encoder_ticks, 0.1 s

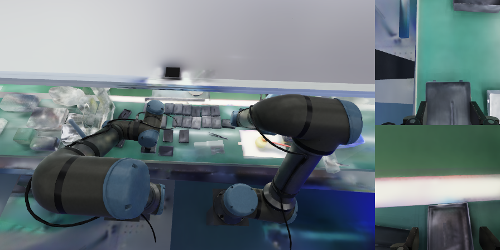R joints -96 -113 -128 -2 85 -5, 548 -467 38, 46 -15 -88, -8 -99 12, 72. L joints -92 -84 -142 -55 103 -92, 277 173 49, -16 26 -95, 99 0 -17, 54. Camera -135 -45 1023, 49 1 -87, 4 -100 1
954,764,592,2022,3018,1994,72,1007,1091,434,1421,3224,1001,54

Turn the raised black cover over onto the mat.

949,730,599,2076,3026,1985,68,1011,1064,419,1462,3225,1005,43
